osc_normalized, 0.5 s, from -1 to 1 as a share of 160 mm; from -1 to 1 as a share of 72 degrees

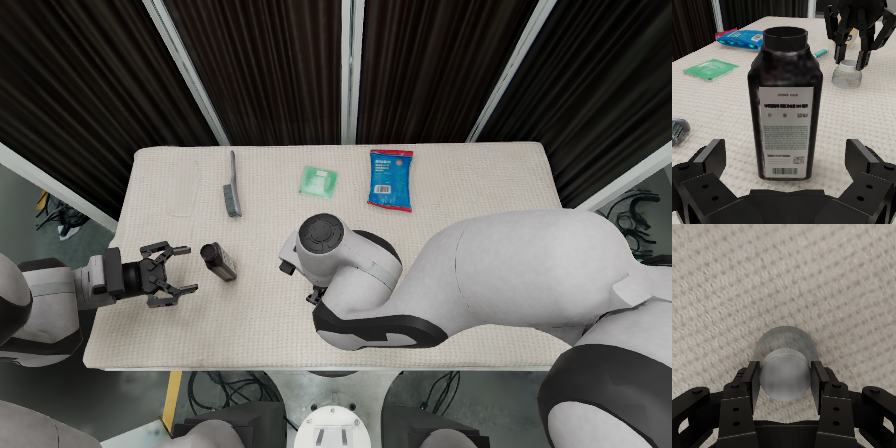R 365 21 54, 0 0 -100, 90 -43 0, 36. L 383 333 88, 34 -88 -34, -93 -36 -1, 85. Camera 163 -11 886, 39 2 -92, 4 -100 0

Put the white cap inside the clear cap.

[0.001, 0.003, 0.048, 0.001, 0.002, 0.000, -1.00, -0.044, 0.123, 0.207, 0.000, 0.000, 0.000, -1.00]
